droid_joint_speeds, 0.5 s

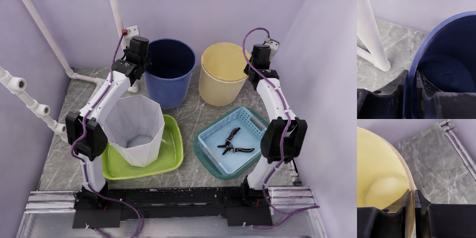R joints -1 103 93 -21 19 18, 516 -356 244, 81 -33 -48, -44 -89 -12, 8. L joints -24 112 111 -30 -28 -26, 525 141 281, 89 11 -44, 21 -96 18, 13. Camera -170 16 954, 51 -4 -86, -2 -100 3

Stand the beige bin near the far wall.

[0.00, 0.00, 0.00, 0.00, 0.00, 0.00, 1.00, 0.00, -0.03, -0.18, 0.14, 0.00, 0.00, 1.00]
